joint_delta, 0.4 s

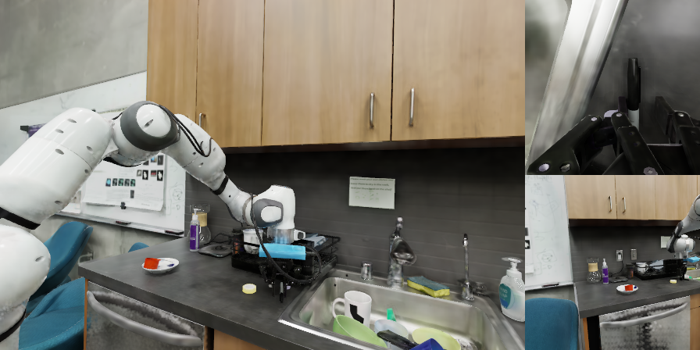R joints 0 35 -25 -98 19 130 -51, 623 -247 139, 0 0 -100, -31 95 0, 31. Camera -162 -544 517, 91 42 0, 42 -91 2

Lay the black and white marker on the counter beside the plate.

R493509505513501498499499
